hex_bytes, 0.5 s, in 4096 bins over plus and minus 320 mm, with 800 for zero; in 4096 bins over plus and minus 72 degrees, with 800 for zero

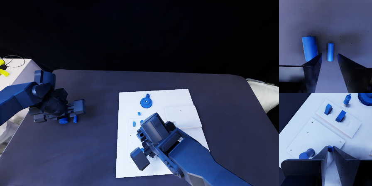R 36 506 100, -26 91 32, 78 1 62, 9. L -318 501 212, -4 98 17, 98 0 21, 33. Camera 548, -1 84 55, 100 1 0

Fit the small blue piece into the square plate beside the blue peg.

7F280281F800800800FFF8008008008008008009DE
